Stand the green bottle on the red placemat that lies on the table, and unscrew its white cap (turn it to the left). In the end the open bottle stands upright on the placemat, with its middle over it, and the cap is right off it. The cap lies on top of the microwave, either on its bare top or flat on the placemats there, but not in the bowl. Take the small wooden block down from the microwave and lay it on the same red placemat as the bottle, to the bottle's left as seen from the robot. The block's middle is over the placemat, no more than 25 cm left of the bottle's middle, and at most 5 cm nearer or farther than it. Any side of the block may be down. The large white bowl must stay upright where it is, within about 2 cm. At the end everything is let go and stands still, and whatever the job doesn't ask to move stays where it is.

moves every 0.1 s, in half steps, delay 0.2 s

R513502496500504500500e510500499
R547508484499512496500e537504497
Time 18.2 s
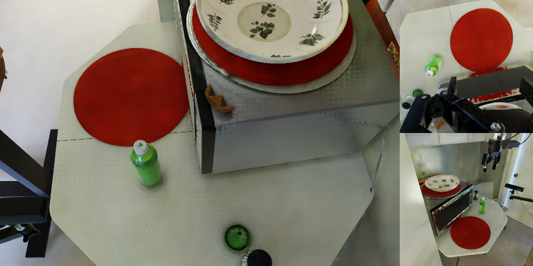C563 R432593384508600503508496600088e310553381

R597518467496522493500e575512492
R636534451495530491500e607522489
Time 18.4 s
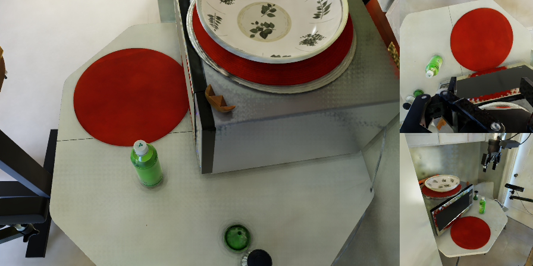C563 R435594383509600503512496599088e314554381

R662548441495536489500e631536486
R673562429494542487500e640554485
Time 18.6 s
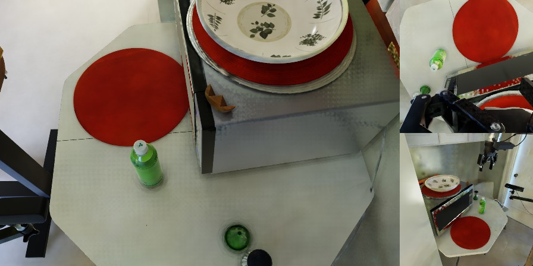C563 R449598378512599500524497597088e324556380

R672576425493544485500e639570483
R666588427493542483500e633584483
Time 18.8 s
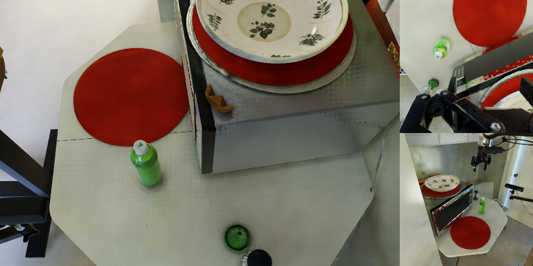C563 R467605370517599496539497592088e338561378

R650592430493540483500e619592485
R627590435493534485500e600594487
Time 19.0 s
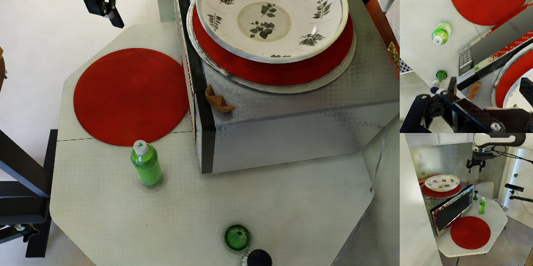C563 R485615362521597490553497585088e351570376

R599580447494528487500e578586489
R570560462495522489500e552566493
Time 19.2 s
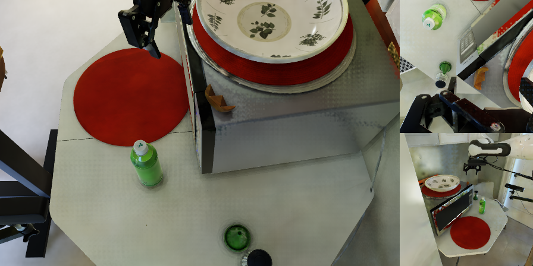C563 R496623357524596486562496579088e360577375

R539532478496512493500e528538496
R513506494e508510500
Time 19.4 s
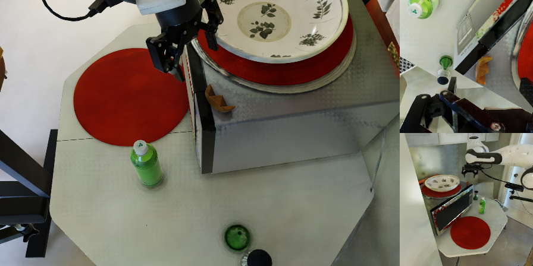C563 R507634350527594481570494571088e369587374

R500494500
R498494501
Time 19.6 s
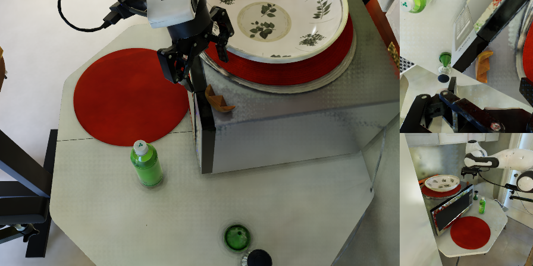C563 R508636350528594480571494570088e371589374

hold
hold
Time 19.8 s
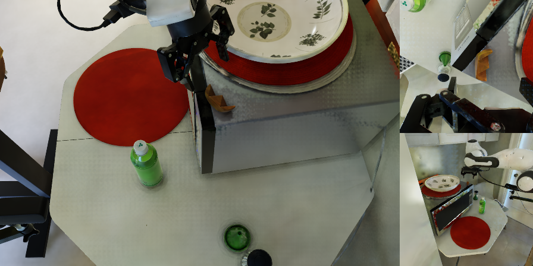C563 R508635350528594480571494570088e371589374

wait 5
R508520498500500500460
R513540496500502500460
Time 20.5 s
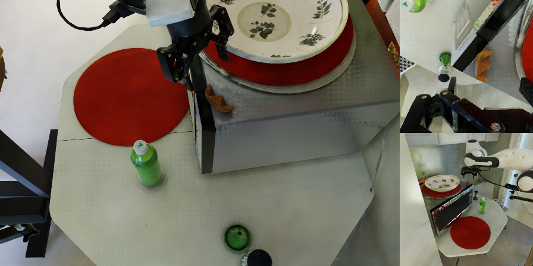C563 R508635350528594480571494570088e371589374

R522558491499502498460
R522558489499500498468
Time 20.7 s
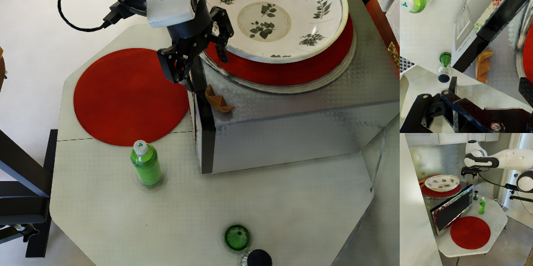C563 R509639350527594480572494569077e371591374

R517548489500500500478
R514540490500500500487
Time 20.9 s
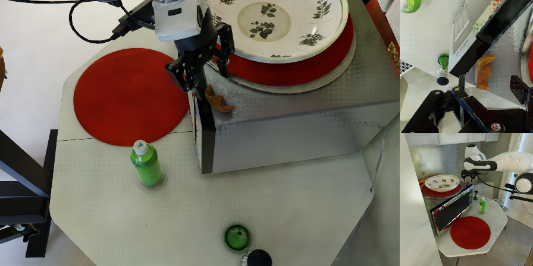C563 R511645348528594479572494569058e373593373

R512526492
R511520495
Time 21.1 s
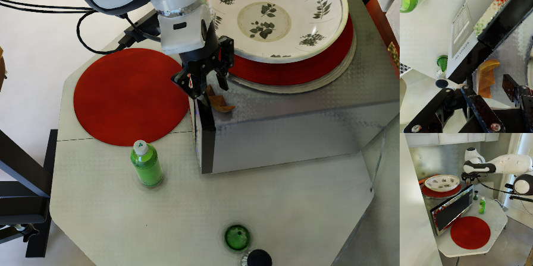C563 R513650347527594479572494569044e374595373

R505508496500500500460
R503504497500500500460
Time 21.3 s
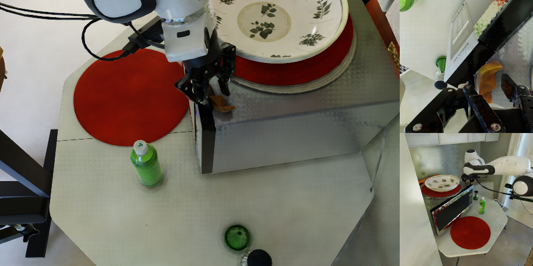C563 R513652347528594479572494569044e375597373

R501498498500500500460
R501498498500500500468
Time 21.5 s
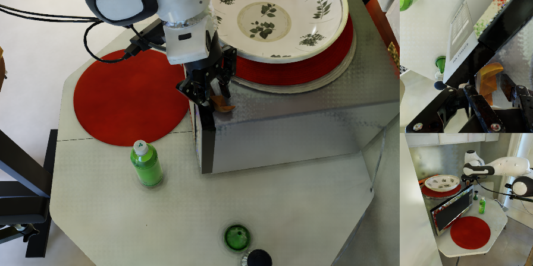C563 R514653347528594479572494569033e375597372

R500500500500500500476
R500500500500500500476
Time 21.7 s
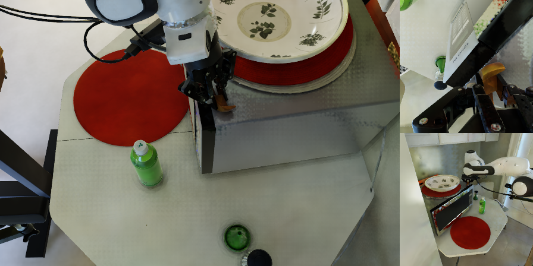C563 R514652347528594479572494569024e375598372

R491482498500500500476
R482462497
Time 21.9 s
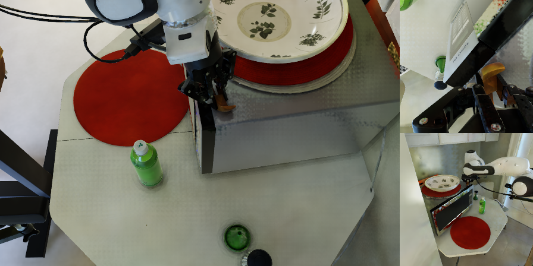C563 R514652347528594479572494569024e375597372

R457446496
R441446497
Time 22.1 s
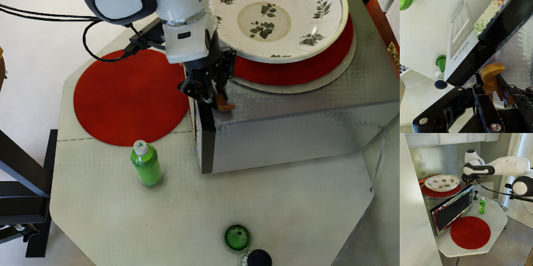C563 R513649346528594479572494569024e373594372

R460472499
R488496502
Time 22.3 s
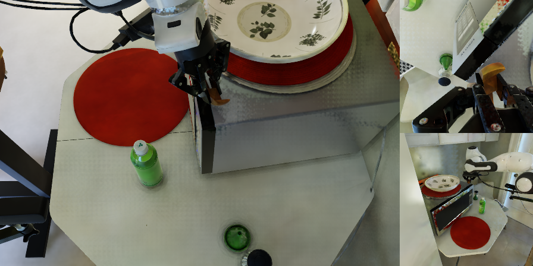C563 R507642346527594479572494569024e369587373

R507514502
R506506500
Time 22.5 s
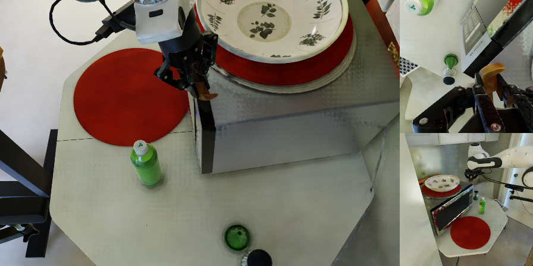C563 R504641346527594479572494569024e366584373

R500494500
hold
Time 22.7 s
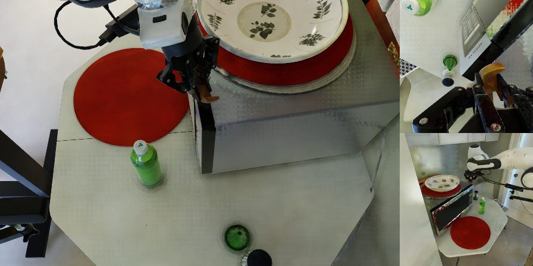C563 R505642346528594479572494569024e367584373

hold
hold
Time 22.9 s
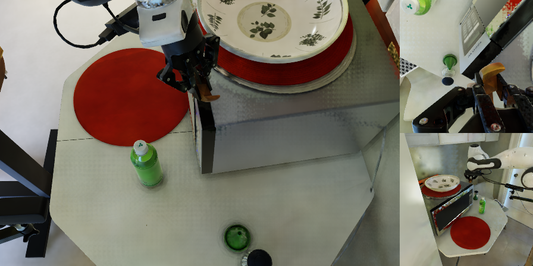C563 R505642346528594479572494569024e367584373

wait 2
R481502514
R461504529
R443504540
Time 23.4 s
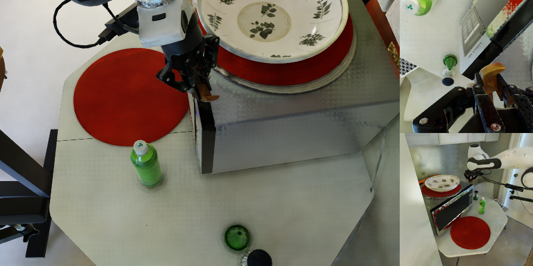C563 R504642347528594479572494569024e365582373

R441506541
R444514538
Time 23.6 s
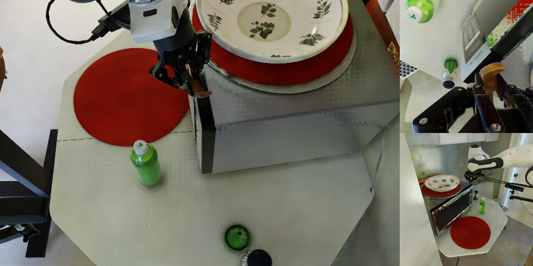C563 R498642351528594479572494569024e360577375

R446518537
R449522538
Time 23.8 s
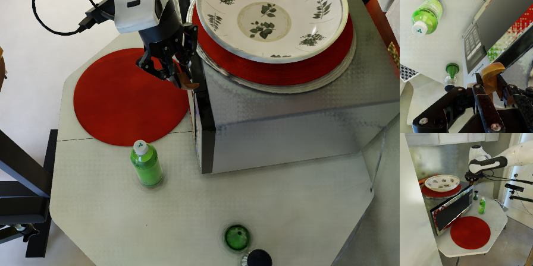C563 R493643355527594479572494569024e355572376

R451526540
R457536538
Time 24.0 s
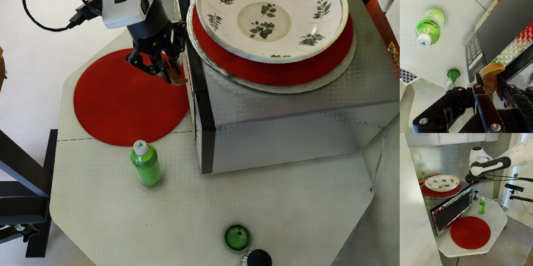C563 R488645359528594479572494569024e351569377

R461540537
R464544534
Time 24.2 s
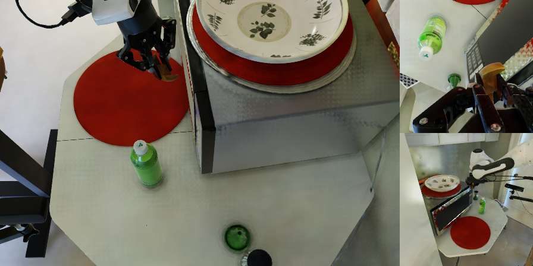C563 R482649364527594479572494569024e346566379

R469546534
R472548533
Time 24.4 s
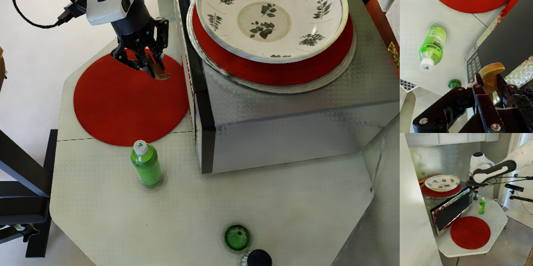C563 R479654368527594479572494569024e344564379

R474550531
R476550530
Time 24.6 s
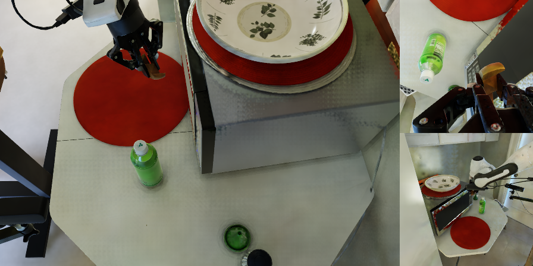C563 R476659372528594479572494569024e343564380

R476550530
R476552532
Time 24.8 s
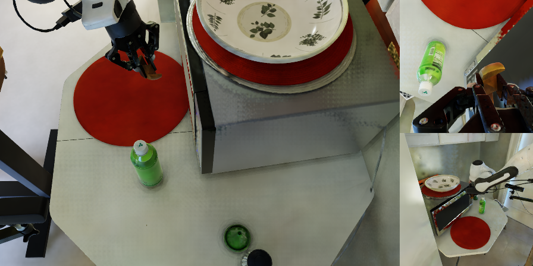C563 R473665375528594479572494569024e343563381

R476552532
R476552532
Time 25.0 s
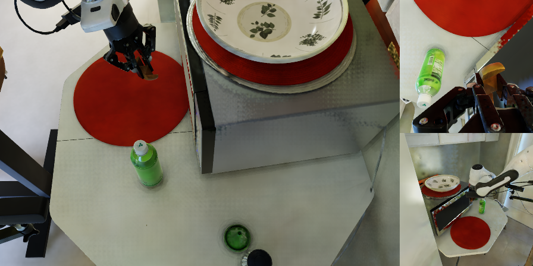C563 R470670379527594479572494569024e343563382

R478552530
R478552530
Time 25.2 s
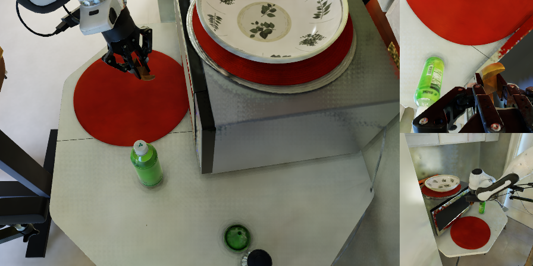C563 R467676383528594479572494569024e343564383

R478552530
R478552530
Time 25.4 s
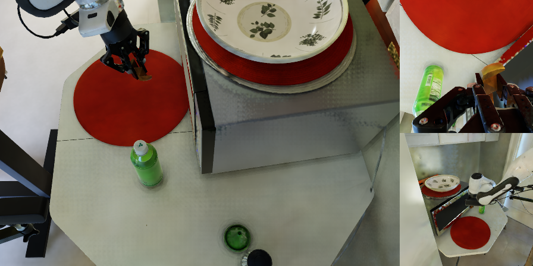C563 R464682387528594479572494569024e344564384

R478552530
R478552530
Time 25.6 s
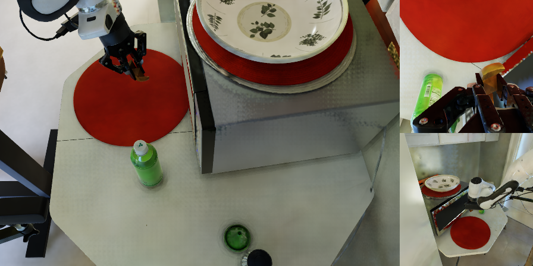C563 R462687390527594479572494569024e345565385

R478552530
R480550529
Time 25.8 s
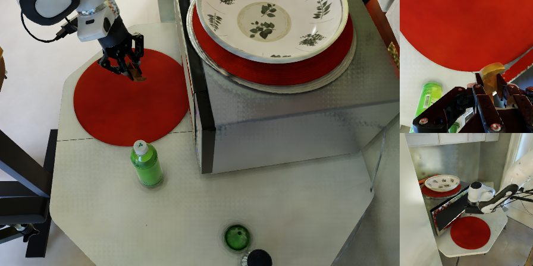C563 R459693394527594480572494569024e347566386

R480552529
R480552531
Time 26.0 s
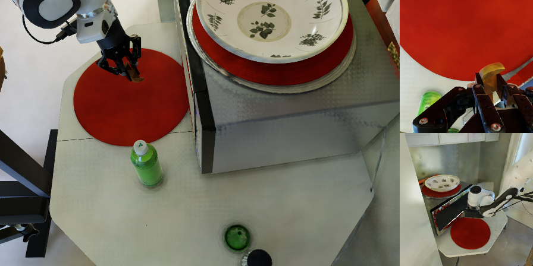C563 R456698398528594480572494569024e348567388

R478552532
R480552529
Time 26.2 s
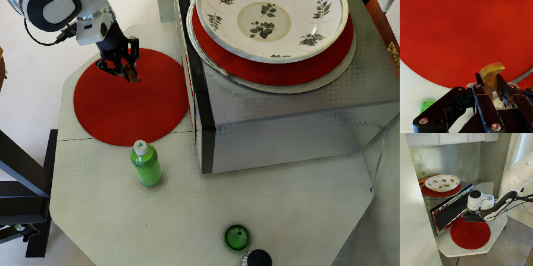C563 R453704401527594480572494569024e350569389

R481552527
R484552524
